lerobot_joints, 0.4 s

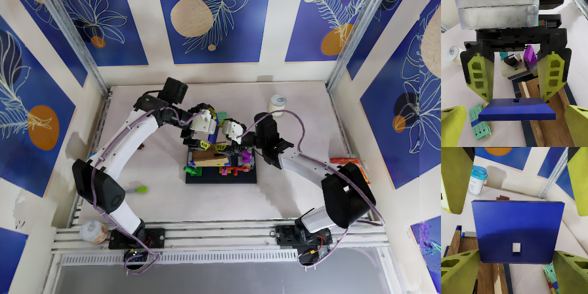R joints 31 83 47 18 -39 -32, 309 -3 216, 31 92 -24, 92 -22 34, 65. L joints -29 95 96 -60 37 75, 301 25 259, 6 -72 -69, -91 24 -34, 92. Camera -169 -15 949, 51 1 -86, -2 -100 -2
{"right_j1.pos": 30.9, "right_j2.pos": 83.4, "right_j3.pos": 47.4, "right_j4.pos": 17.8, "right_j5.pos": -39.0, "right_j6.pos": -32.0, "right_grip.pos": 70, "left_j1.pos": -28.9, "left_j2.pos": 95.4, "left_j3.pos": 95.9, "left_j4.pos": -59.6, "left_j5.pos": 36.8, "left_j6.pos": 74.7, "left_grip.pos": 99}

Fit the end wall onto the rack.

{"right_j1.pos": 30.9, "right_j2.pos": 83.6, "right_j3.pos": 47.6, "right_j4.pos": 17.8, "right_j5.pos": -38.8, "right_j6.pos": -32.0, "right_grip.pos": 27, "left_j1.pos": -29.2, "left_j2.pos": 96.4, "left_j3.pos": 95.8, "left_j4.pos": -58.1, "left_j5.pos": 35.9, "left_j6.pos": 73.5, "left_grip.pos": 100}
